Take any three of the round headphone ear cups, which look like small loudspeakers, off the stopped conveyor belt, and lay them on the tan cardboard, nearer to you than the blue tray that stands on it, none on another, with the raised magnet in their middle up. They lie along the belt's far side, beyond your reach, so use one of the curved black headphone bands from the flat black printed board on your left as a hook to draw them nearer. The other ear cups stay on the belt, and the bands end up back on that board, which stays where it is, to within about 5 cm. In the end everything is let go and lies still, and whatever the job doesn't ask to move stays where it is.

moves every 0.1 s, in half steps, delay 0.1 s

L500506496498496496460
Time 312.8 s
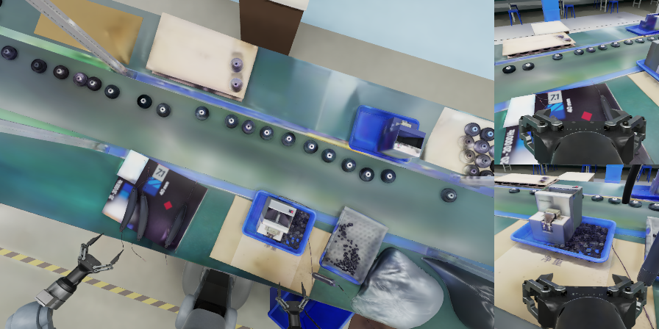C587 R553749125502558582600501497103e509703000 L367711183550558565578503437104e332682044

L499510492497490490460
L498524482494480479460e525484458
L499536474491472469460e536480444
L496556459484462460462
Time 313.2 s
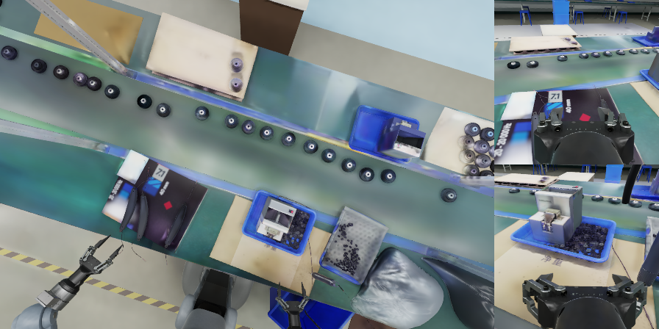C587 R553749125502558582600501497103e509703000 L366714181549554569584492446058e336683039

L497558457485456454474
L499558458485454450489e578506430
L501558458486454448500e571486435
L497564453483454450500
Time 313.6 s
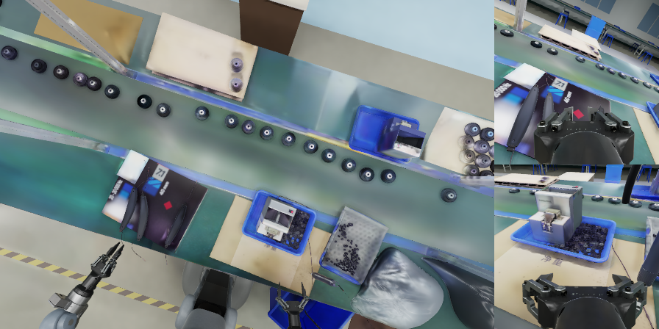C587 R553749125502558582600501497103e509703000 L365725173542546579588458477027e351685025

L497562455483452450500
L499558458485452450500e571486455
L499558458485454450500e554464462
L497566451483454450500
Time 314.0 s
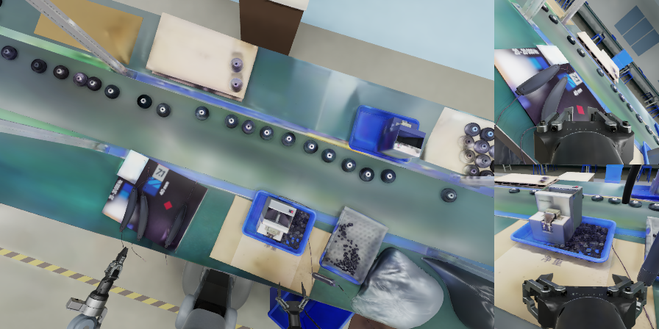C587 R553749125502558582600501497103e509703000 L363737164529541586568428512027e367685014

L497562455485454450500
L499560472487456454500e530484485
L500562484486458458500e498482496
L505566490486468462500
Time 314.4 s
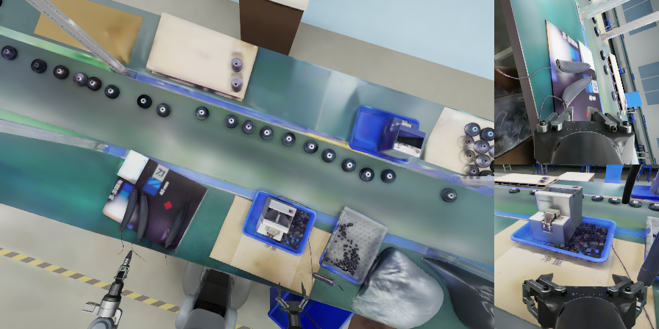C587 R553749125502558582600501497103e509703000 L362750157513543589531413537027e377683010

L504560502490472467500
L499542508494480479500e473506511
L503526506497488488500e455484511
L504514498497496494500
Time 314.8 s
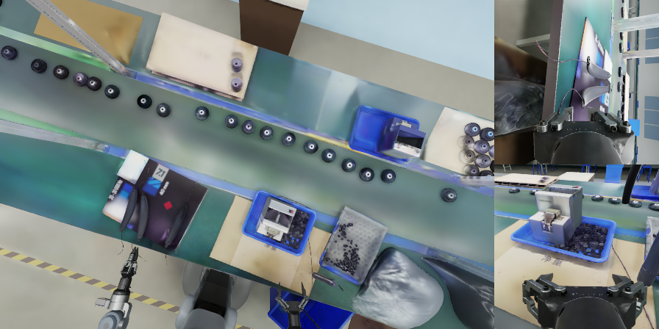C587 R553749125502558582600501497103e509703000 L362760157506546588506411546027e375684011

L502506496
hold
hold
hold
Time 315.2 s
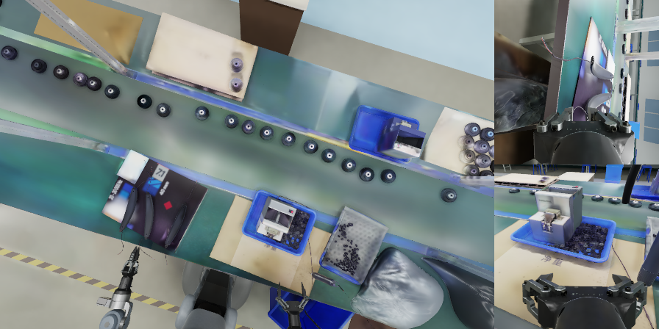C587 R553749125502558582600501497103e509703000 L362761157506547588503412547027e372683012

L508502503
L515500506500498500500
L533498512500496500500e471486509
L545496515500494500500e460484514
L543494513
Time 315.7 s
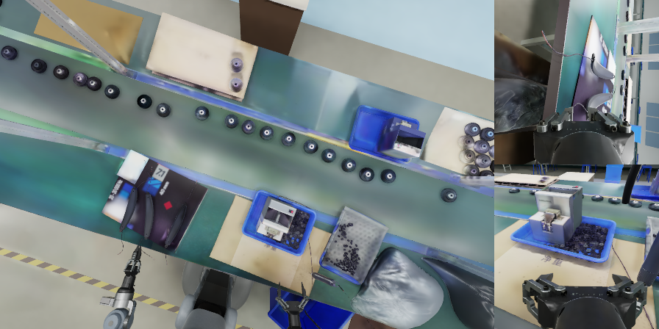C587 R553749125502558582600501497103e509703000 L366762158503548588503412548027e369682012

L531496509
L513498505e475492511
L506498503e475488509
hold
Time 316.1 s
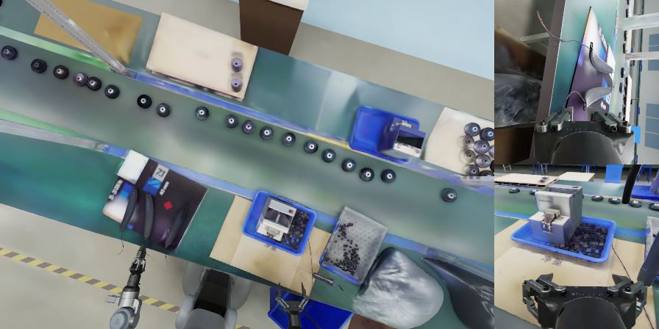C587 R553749125502558582600501497103e509703000 L370761160503548588502412547027e365681014

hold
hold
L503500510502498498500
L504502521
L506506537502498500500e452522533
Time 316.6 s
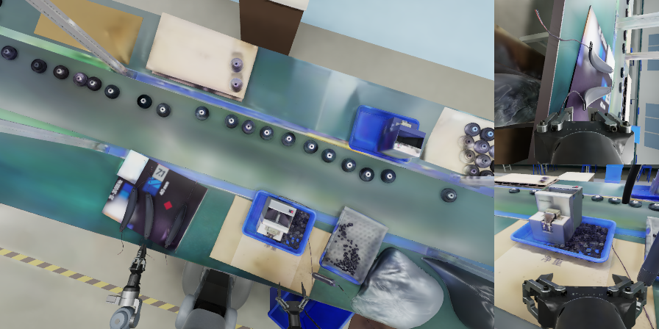C587 R553749125502558582600501497103e509703000 L371761160503547588502412547027e364681015

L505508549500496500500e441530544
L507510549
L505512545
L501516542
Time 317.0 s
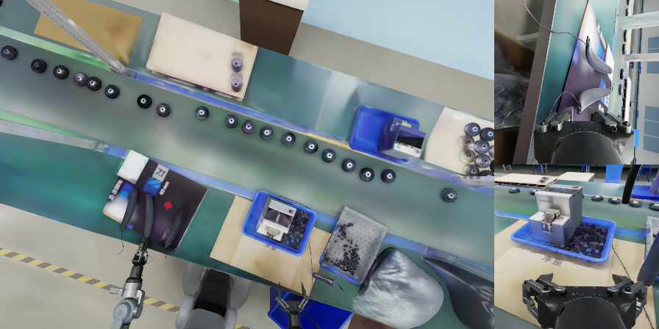C587 R553749125502558582600501497103e509703000 L372763170501547588501412547027e356689022

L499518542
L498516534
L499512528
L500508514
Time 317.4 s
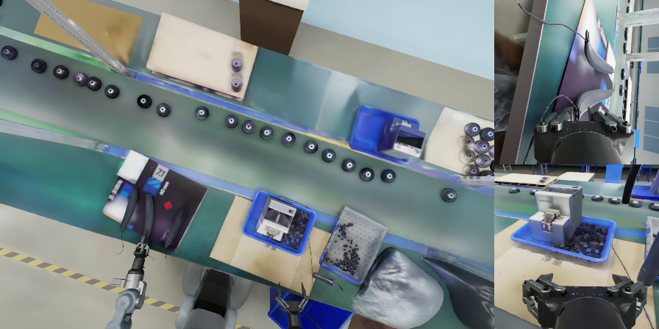C587 R553749125502558582600501497103e509703000 L372766177501547588501412547027e353697028

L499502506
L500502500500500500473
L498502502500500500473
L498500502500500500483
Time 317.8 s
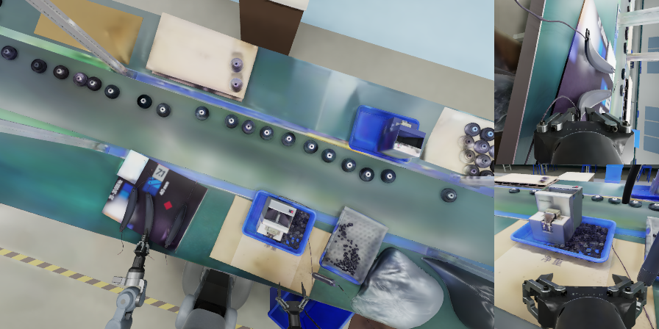C587 R553749125502558582600501497103e509703000 L372766179501546589500411546014e353698029

L498508498498500500489
L498508498498500500489
L498508498498500500489
L498496498
L498484500
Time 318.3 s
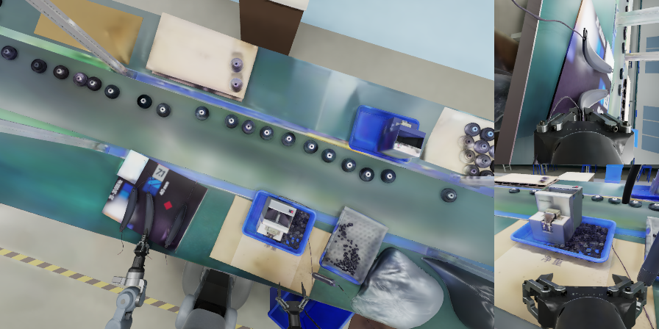C587 R553749125502558582600501497103e509703000 L372765179502546589500411546011e353698029

L500458502
L501436508
L503440510
L503454508
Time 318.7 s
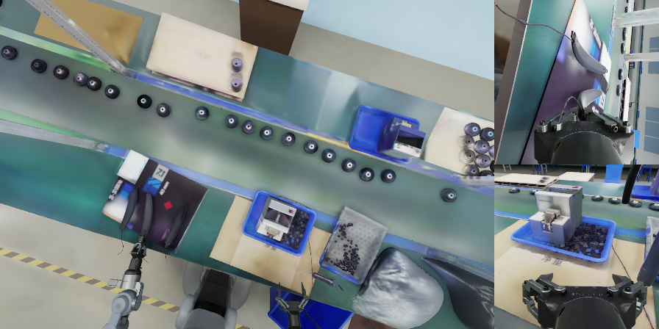C587 R553749125502558582600501497103e509703000 L372758179502547588500412547011e352695028

L502476504
L500488504
L498496502
L498496502
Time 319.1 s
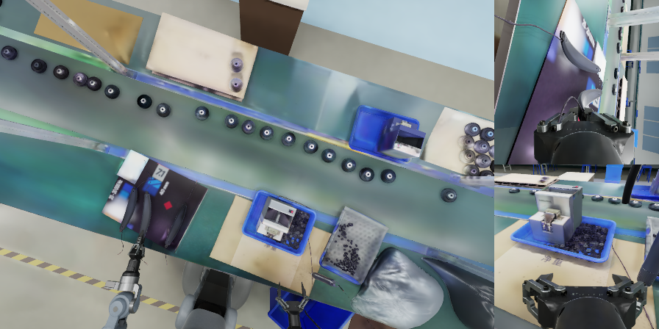C587 R553749125502558582600501497103e509703000 L373754180502547588500412547011e351694028

L498496502
L500496502
L500496502
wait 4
L505496507502504504490
L511492511503508508490
L527484525504516517490
L540478535503524525490
L555466548507532531490
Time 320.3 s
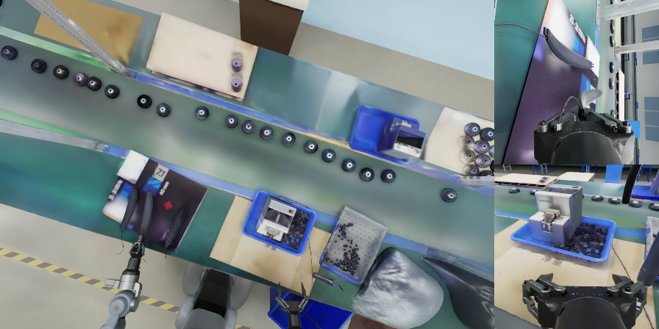C587 R553749125502558582600501497103e509703000 L376752184505545589513411544011e346694033

L562462555508538537490
L568460560508540539490
L568460560510540541490
L568460562510538541490
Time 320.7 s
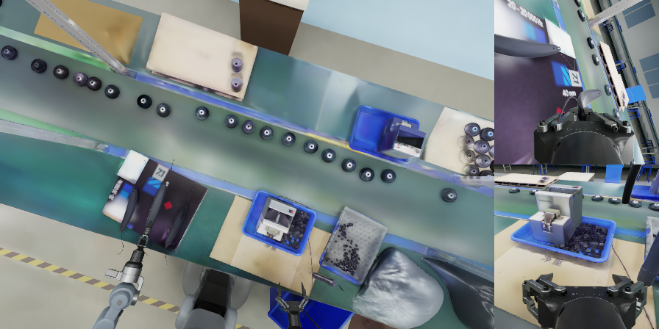C587 R553749125502558582600501497103e509703000 L386745194515544589543416534011e334694047

L568466562509536543490
L568470564511532543490
L569474566511530545490
L569476568513526546490
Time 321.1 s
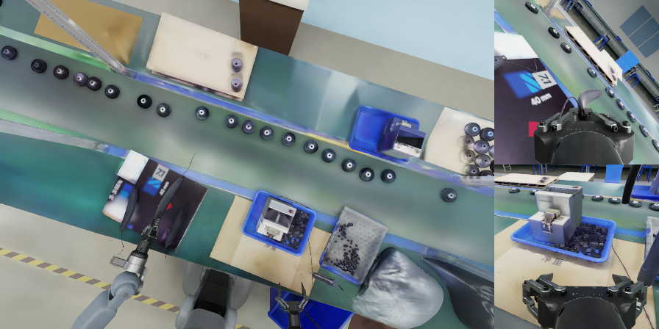C587 R553749125502558582600501497103e509703000 L401737206525543587574434512011e323691074

L569478570515524546490e491450672
L569480570515524548490e515496636
L566478574515524548490
L572474576517522546490
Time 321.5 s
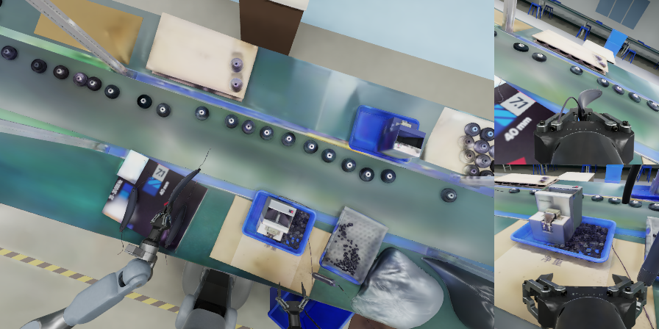C587 R553749125502558582600501497103e509703000 L415733220526544586592463491010e320684106

L572472576517522544490
L570476574515522544490
L568476578515520544490
L570480576515522544490
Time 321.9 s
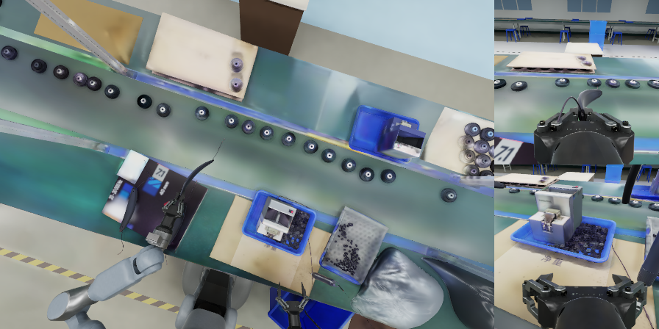C587 R553749125502558582600501497103e509703000 L430728234526543586596498472010e333702122

L570482576515522546490
L570486576513520546490
L574488576513522544490e553440606
L572490580513522544490e544398613
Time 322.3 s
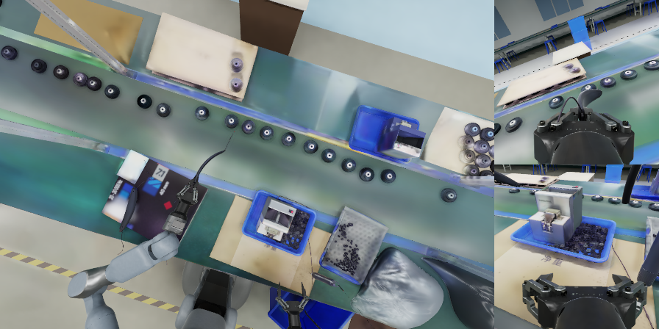C587 R553749125502558582600501497103e509703000 L448725250527542586582536456010e348704142

L565490584515520546490
L569490584515520544490
L571494584515520544490
L567494588515518546490e593406572
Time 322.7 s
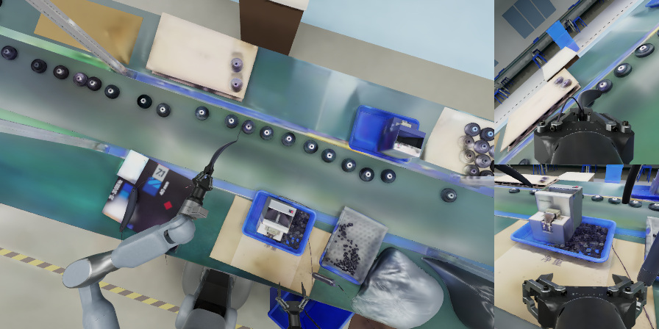C587 R553749125502558582600501497103e509703000 L464724266529543586558563449010e361684162

L567494586515518546490e600416561
L565488590515520544490
L563492589515518544490
L561492589515516544490
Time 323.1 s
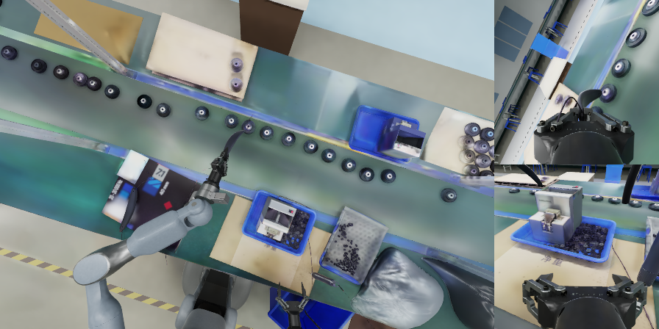C587 R553749125502558582600501497103e509703000 L481723281529543585526582449010e382669174

L563492585515518544490
L548488580514514538490
L534488572513510530490
L520490553508506521490
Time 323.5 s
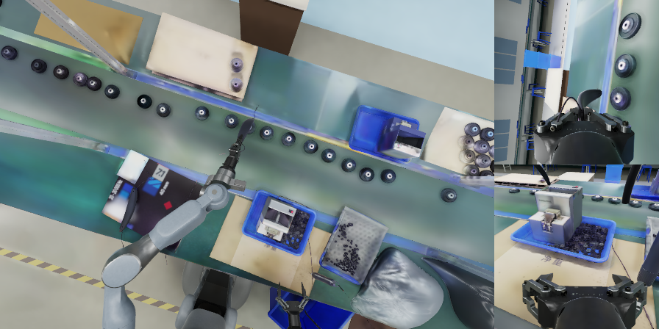C587 R553749125502558582600501497103e509703000 L496723295529544585495589455010e405662177

L508492535507502513490
L498490520505500507490
L495498508
hold
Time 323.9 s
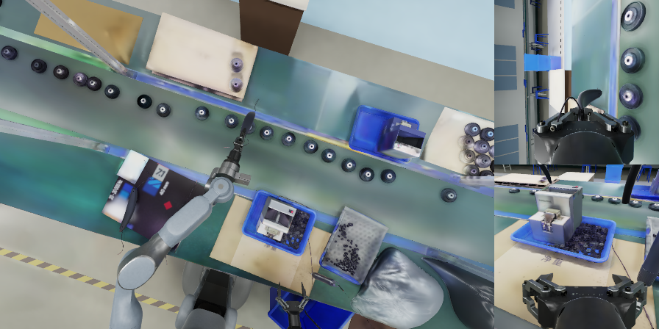C587 R553749125502558582600501497103e509703000 L498722300527543586487590459010e414662177

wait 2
L498512500
L496526500500502500490
L493544491
L487550489
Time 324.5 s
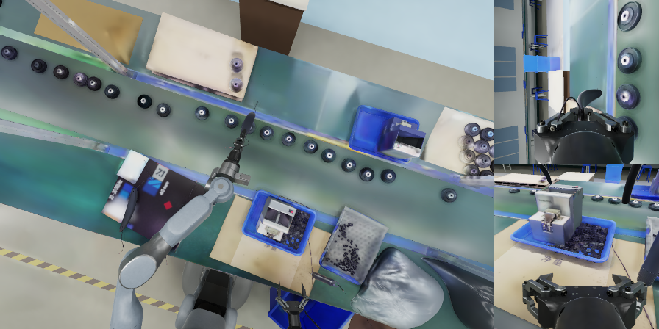C587 R553749125502558582600501497103e509703000 L498725300528544586486590459010e414663177

L487546474
L488536464
L487524450
L488520440
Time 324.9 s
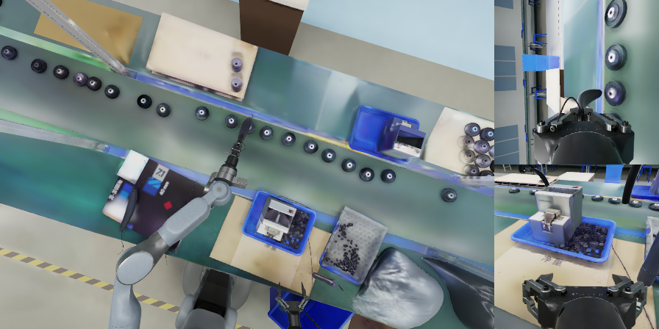C587 R553749125502558582600501497103e509703000 L494733295527543586486590459010e408666177

L488512422
L484508406
L483510396
L485510394496504500490
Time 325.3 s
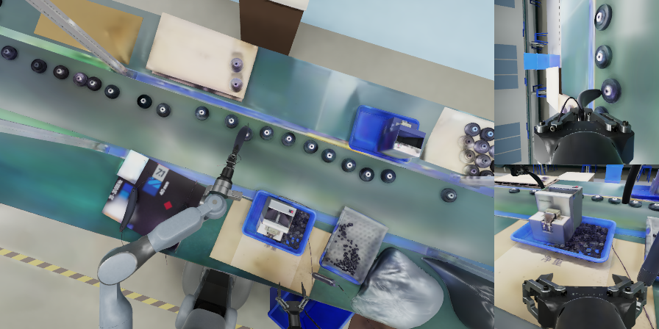C587 R553749125502558582600501497103e509703000 L489734281526542587487591460011e397663177

L485510396496506500490
L481510401
L482510426e505440494
L490510447e511456495
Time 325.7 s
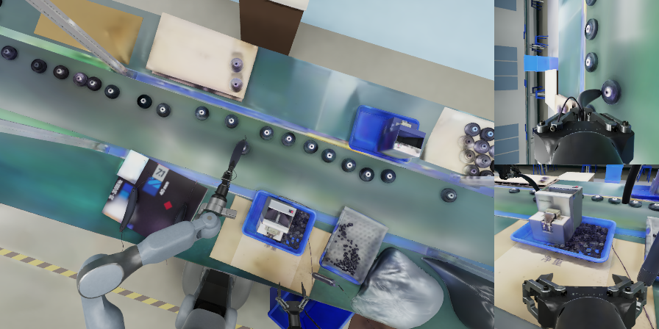C587 R553749125502558582600501497103e509703000 L485734264528542586488591460011e392650176

L497502474
L501492492
L504466515e521454492
L507442529e526436487
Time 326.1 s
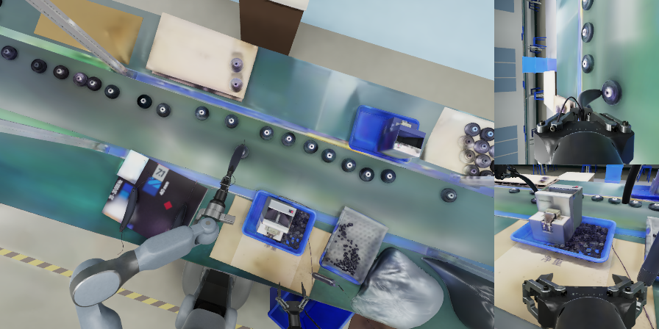C587 R553749125502558582600501497103e509703000 L484733259529543585487590459010e393645175

L499436560
L485452583
L468476607
L464482625e526510505
